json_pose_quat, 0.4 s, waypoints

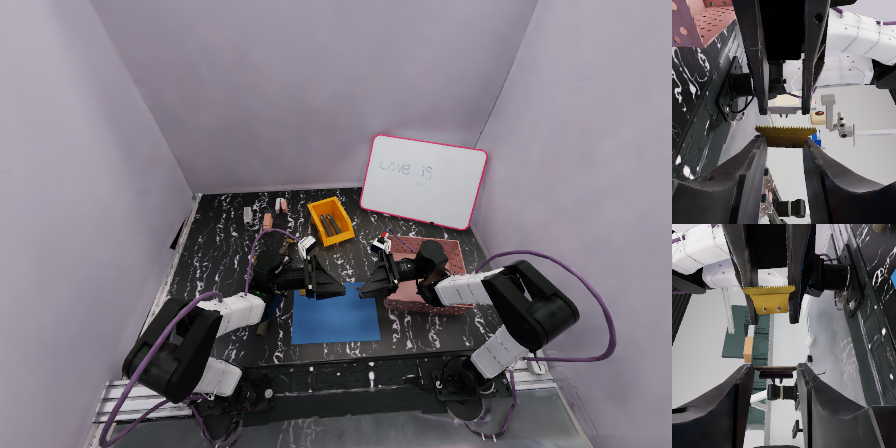R 195 -27 182, -12 99 -1, 12 0 -99, 33. L 200 36 188, 8 -100 -4, -15 -5 99, 25. Camera -124 68 826, 64 -4 -76, -5 -100 1
{"right": {"position": [0.195, -0.027, 0.182], "rotation": [0.702, -0.707, -0.084, 0.001], "gripper": 0.033}, "left": {"position": [0.200, 0.036, 0.188], "rotation": [0.690, 0.719, -0.027, 0.080], "gripper": 0.025}}

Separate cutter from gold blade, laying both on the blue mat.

{"right": {"position": [0.204, -0.036, 0.187], "rotation": [0.702, -0.708, -0.074, -0.023], "gripper": 0.000}, "left": {"position": [0.185, 0.043, 0.185], "rotation": [0.692, 0.719, -0.043, 0.053], "gripper": 0.000}}
